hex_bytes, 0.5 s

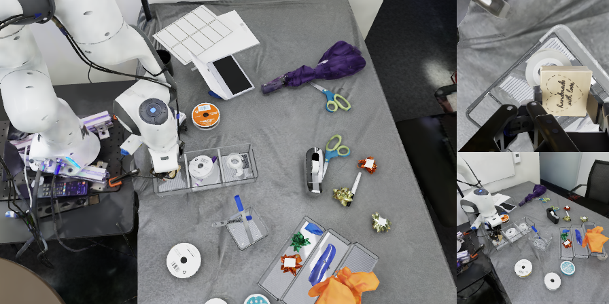R -184 1028 462, -2 100 1, 57 0 82, 49. Camera 1071, 0 89 45, 100 0 0

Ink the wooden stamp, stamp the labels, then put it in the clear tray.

7FF806801800800800AF0
